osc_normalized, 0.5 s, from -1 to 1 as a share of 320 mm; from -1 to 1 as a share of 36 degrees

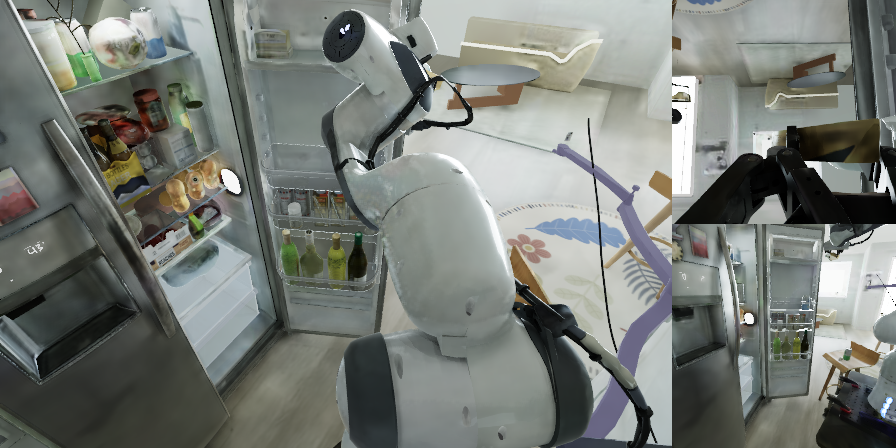R 445 -403 1467, 29 -83 -48, 95 31 2, 44. Camera -66 218 1762, 59 -46 -66, -62 -78 -1

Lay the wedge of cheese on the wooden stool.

[0.000, 0.000, 0.000, 0.002, 0.011, 0.002, 0.90]
